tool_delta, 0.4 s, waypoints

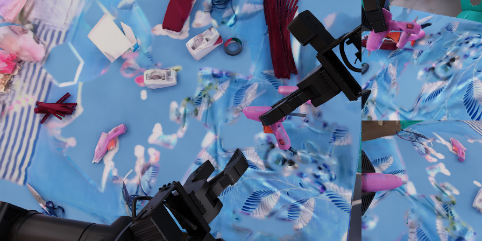R 42 659 170, -64 74 -21, 52 61 60, 27. L -57 620 69, 33 73 60, -82 54 -20, 79. Camera 852, -24 94 25, 97 24 0

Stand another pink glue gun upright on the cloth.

R455538542456485473489 L443603520476499449501
